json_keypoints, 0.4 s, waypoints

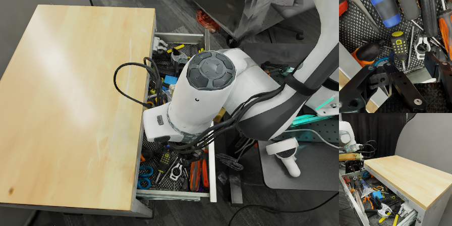R 484 274 -26, 16 8 -98, -86 49 -10, 44. Camera 475 449 559, 4 -45 -89, -100 -8 0
{"arm": {"points": [464.3, 264.6, 91.9, 511.6, 258.5, -22.8, 456.2, 289.9, -29.4]}}

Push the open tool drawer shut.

{"arm": {"points": [374.9, 236.0, 101.7, 399.4, 211.4, -17.5, 371.0, 268.3, -18.1]}}
